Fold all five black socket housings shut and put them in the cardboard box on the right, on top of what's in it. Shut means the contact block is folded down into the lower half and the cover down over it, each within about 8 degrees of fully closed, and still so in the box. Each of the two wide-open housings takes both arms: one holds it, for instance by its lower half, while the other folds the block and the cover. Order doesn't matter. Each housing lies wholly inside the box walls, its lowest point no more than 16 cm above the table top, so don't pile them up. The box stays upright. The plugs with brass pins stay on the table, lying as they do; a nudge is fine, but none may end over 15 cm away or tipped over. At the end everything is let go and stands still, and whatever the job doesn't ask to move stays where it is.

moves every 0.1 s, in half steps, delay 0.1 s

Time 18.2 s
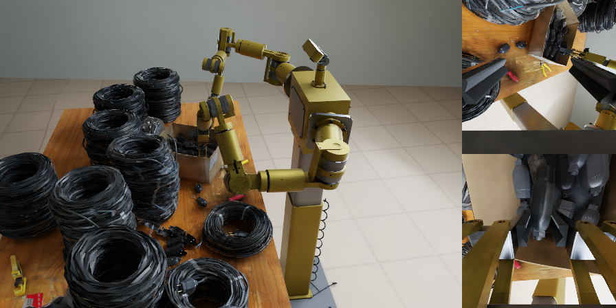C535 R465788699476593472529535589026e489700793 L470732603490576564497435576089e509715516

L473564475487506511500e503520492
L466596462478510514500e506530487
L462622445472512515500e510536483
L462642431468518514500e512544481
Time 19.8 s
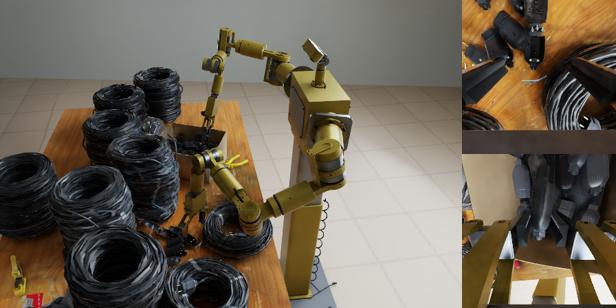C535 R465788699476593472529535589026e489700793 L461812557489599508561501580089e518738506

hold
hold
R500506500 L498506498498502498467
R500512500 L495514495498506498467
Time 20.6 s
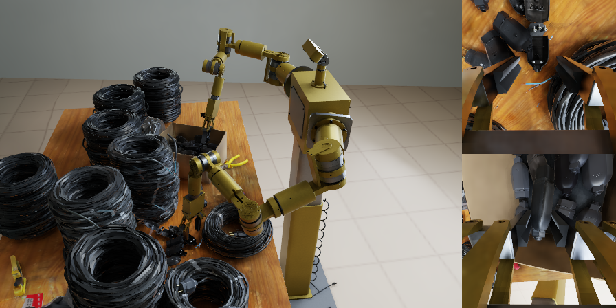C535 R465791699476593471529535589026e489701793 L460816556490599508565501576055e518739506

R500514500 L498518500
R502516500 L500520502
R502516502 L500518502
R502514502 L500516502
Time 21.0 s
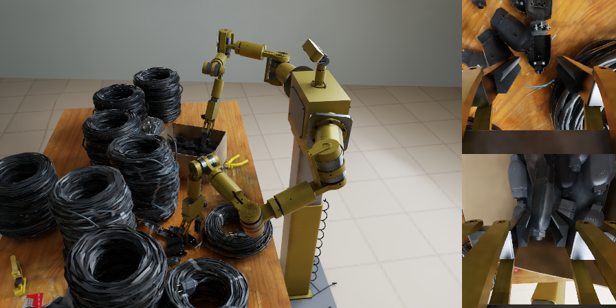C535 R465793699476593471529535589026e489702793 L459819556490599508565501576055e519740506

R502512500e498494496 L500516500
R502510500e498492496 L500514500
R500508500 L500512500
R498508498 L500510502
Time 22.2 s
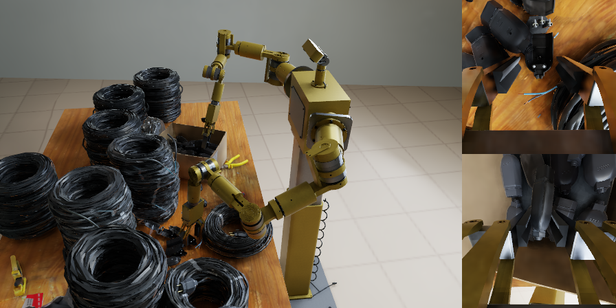C535 R465798699476593472529535589026e489703793 L459825556490599508565501576055e520743507

R500504500e500490496 L500506502
R500504502 L500506500
R500504500 L500506500
R500504500 L500504500
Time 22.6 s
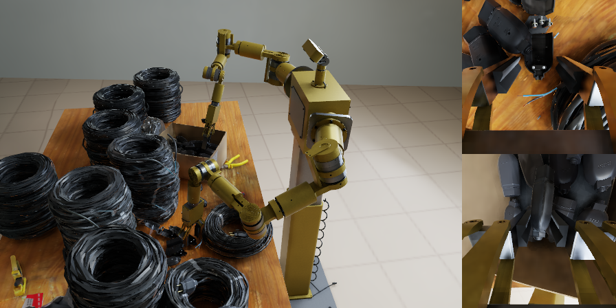C535 R465800699476593472529535589026e489702793 L458826556490599508565501576055e520743507

R500504500 L500504500
R500504500 L500506502
R502504500 L500506502
R502504500 L500504500
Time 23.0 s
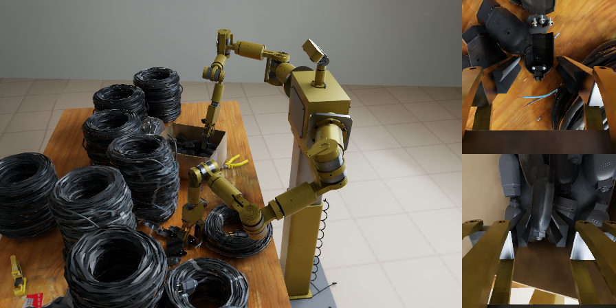C535 R465800699476593472529535589026e489702793 L458827556490599508565501576055e520743507

hold
hold
hold
hold
R500502500500502500540 L500502500500502500475
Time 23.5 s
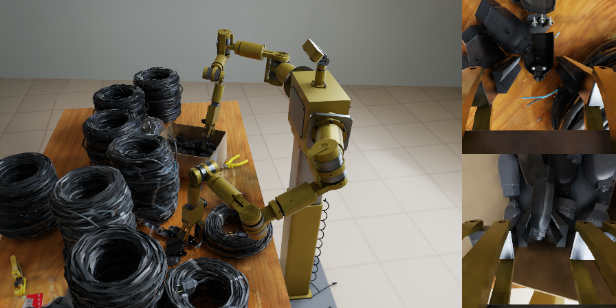C535 R465800699476593472529535589026e488702793 L458827556490599508565501576055e520744508

R500500500500500500540 L500502500500502500475
R500500500500500500540 L500502500500500500483
R500500502500502500540 L500500500500500500487
R500496500500500500527 L505498509500500500487
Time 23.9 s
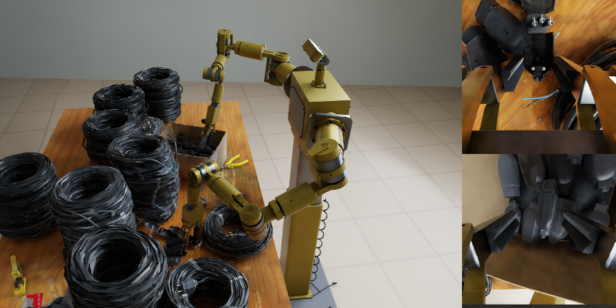C535 R465800699476593472529535589070e488702793 L458827556490599508565501576044e520744508

R500494500500500500516 L510496515500500500487
R498490500 L512490520
R498488500 L510486519
R500488500 L505480513
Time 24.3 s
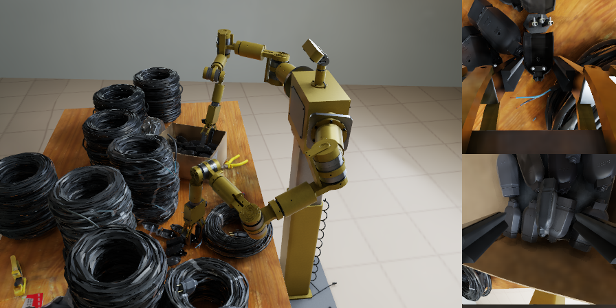C535 R465800699476593472530534589091e488702793 L460827559490599508565501576044e520744508

R500490502 L502474504
R500490502 L500470500
R500492502e502484498 L498468500
R500494500e502484498 L498474500
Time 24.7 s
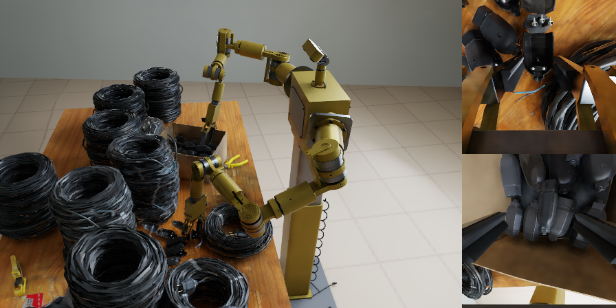C535 R466798699476593472530535589091e489701794 L461822560490599507565501576044e519742509

R503474488489496491500 L500446498502500498490
R511456473476492481500 L502416498504498496490
R506454462473496477500 L512420516508496497490
R510462453473496475500 L529442530513494493490
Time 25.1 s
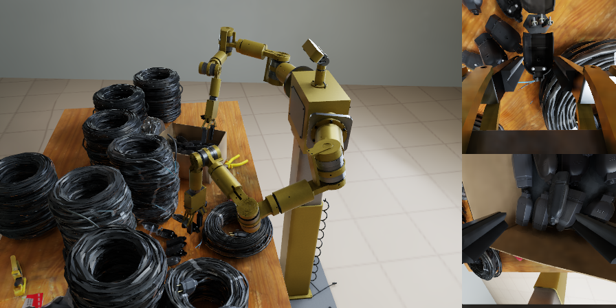C535 R468791695486591461528541587091e491701798 L463810561492599510565497576044e517737508

R511464445471496474500 L536456538513494491490
R512466447473496475500 L535458544513492491490
R514466447473494475500 L532460550513494491490
R515466445473494475500 L530460554513494493490
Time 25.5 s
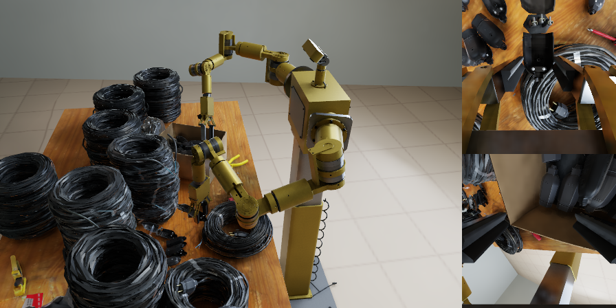C535 R471783683504582443532553578091e491707800 L470801568498598518559486580044e516734508

R513468445473494475500 L525460557513494491490
R515468443473492475500 L523460557515496492490
R517468444473492473500 L519458559515494492490
R517468444473494473500 L517460558513494491490
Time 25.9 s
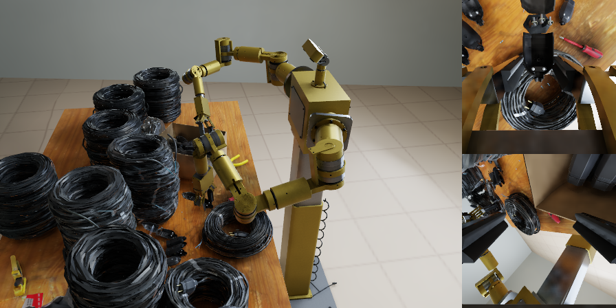C535 R473774672521566428538563568091e490716796 L476793580503596528554474580044e514732511

R516474452476494479500 L514466552511494493490
R513480461482494484500 L509472541509496495490
R509490479491498489500 L504486521
R505500493 L501494508
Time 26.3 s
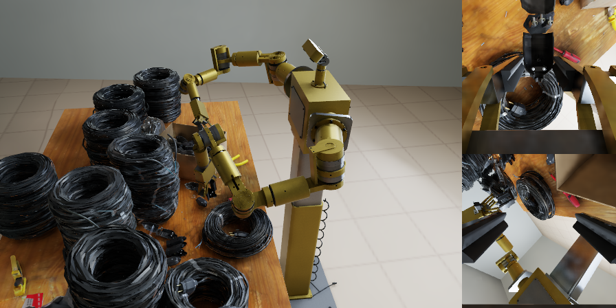C535 R476769663532550420544567560091e488724790 L479787589507593535549466580044e513731514

hold
hold
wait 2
L505484527506498497490
L510466552513494491490
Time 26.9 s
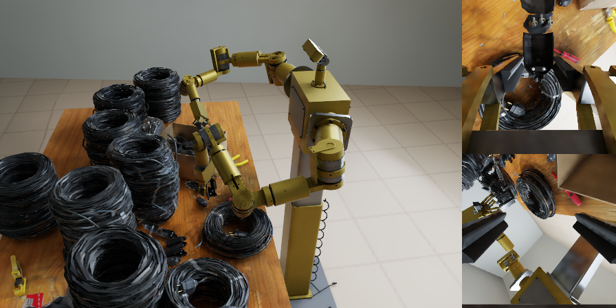C535 R476769662533550420544567560091e487724789 L479786590507593536549465580044e512730515

L513452574516492488490
L514444588518490486490
L511440594520490488490
L511440592522490488490
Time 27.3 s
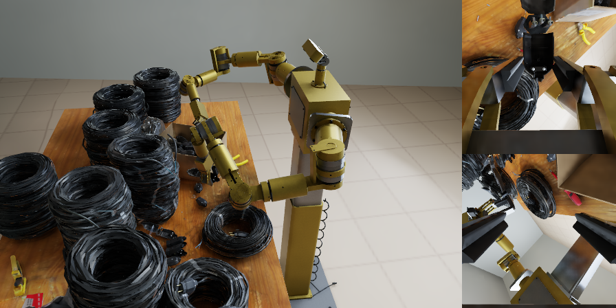C535 R476769662533550420544567560091e487724789 L481776606512587548539452578044e510728521

L513442592520492486490
L513442592520492486490
L515440592520490486490
L519442591520490486490
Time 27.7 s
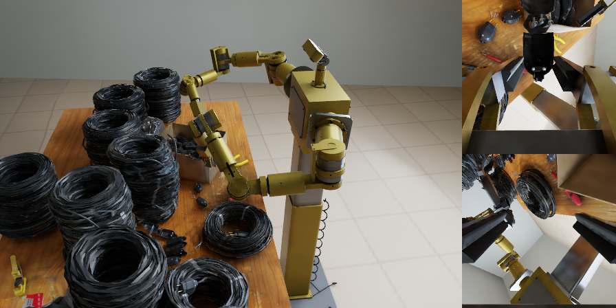C535 R476769662533550420544567560091e487724789 L484764625516577561527437573044e509726528

L523446581515494492490
L524452571509498495490
L522460555
L517466544
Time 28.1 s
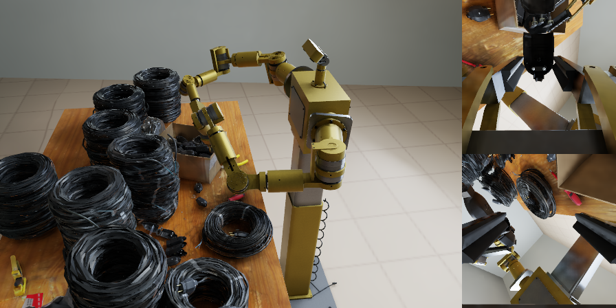C535 R476769662533550420544567560091e487724789 L488753641518570569520429568044e508725534

L509482523
L503494506
hold
hold
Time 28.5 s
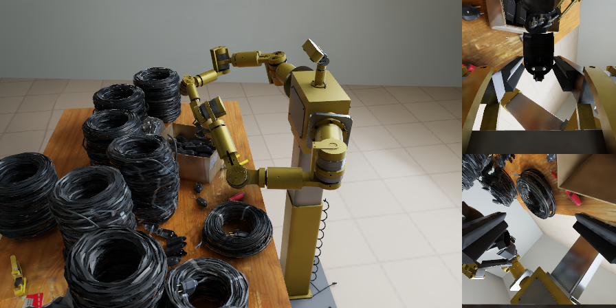C535 R476769662533550420544567560091e487724789 L490750645518570569520429567044e507722538

R493486487
R489474477
R492468467
R494466465
R500466464
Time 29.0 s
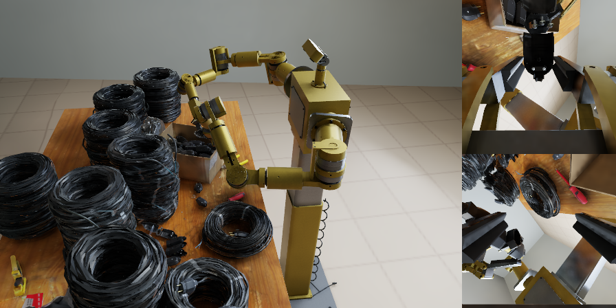C535 R475764657533549420545566559091e486723785 L490750645518570569520429567044e507722538

R504466464
R510470465
R512470465
R516472468
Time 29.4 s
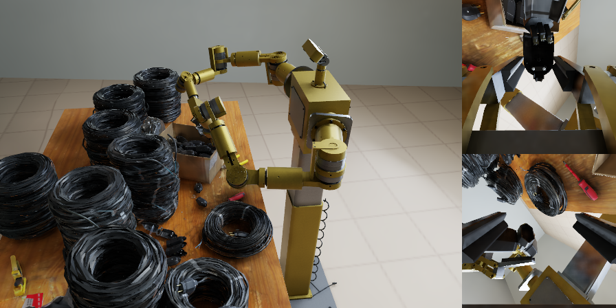C535 R475758651533549420546566559091e484720780 L490750645518570569520429567044e507722538

R520474468
R520476470
R517478474
R515482478
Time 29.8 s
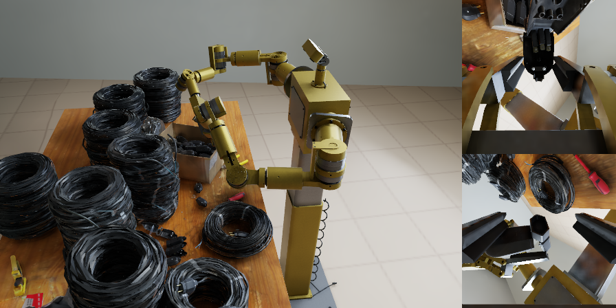C535 R479753644533549419546567559091e483718776 L490750645518570569520429567044e507722538

R512486481
R509492489
R505496495
R502498496
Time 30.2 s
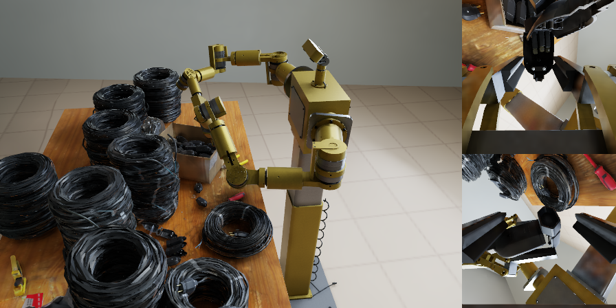C535 R481750641533549419545567559091e482716775 L490750645518570569520429567044e507722538

R502498496
hold
hold
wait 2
R500500500500500500460
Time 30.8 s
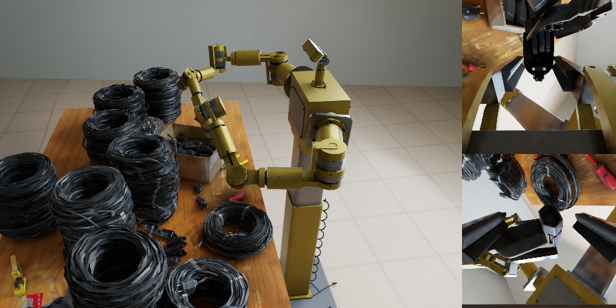C535 R481750640533549419545567559091e482716774 L490750645518570569520429567044e507722538

R500500500500500502460
R500500500500500502460
R500498500500500500460
R498498500500500500460
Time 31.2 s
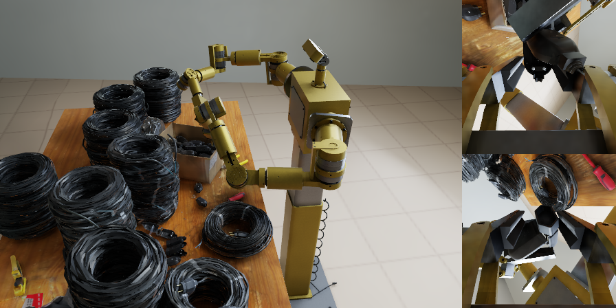C535 R481751641533550420545566560048e482716774 L489750645518570569520429567045e507722537

R500498500500500500460
R500498500500498500460
R498500500500500500460
hold
